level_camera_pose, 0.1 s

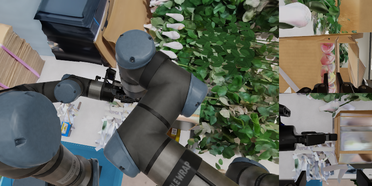R -9 632 200, 0 100 0, 99 0 -17, 82. L 12 786 241, 97 17 -17, 17 -99 -3, 17. Camera 899, 0 95 33, 100 0 0
R498658300500600500599500483082 L503696310597517483517401497017

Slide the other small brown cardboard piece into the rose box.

L504696310597517483517401497017
